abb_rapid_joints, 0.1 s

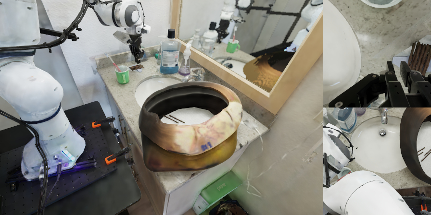R joints 27 20 9 -117 -7 136 33, 491 345 89, 3 -2 -100, -11 99 -2, 16. Camera 128 -498 565, 40 60 -69, 85 -52 3
MoveAbsJ [27.0,19.8,8.7,-116.7,-7.3,136.5,32.5], vmax, fine, tool0;
g_MoveTo 16.1;

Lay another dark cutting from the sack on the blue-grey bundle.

MoveAbsJ [22.9,13.4,10.1,-123.0,-4.0,135.4,20.2], vmax, fine, tool0;
g_MoveTo 15.7;
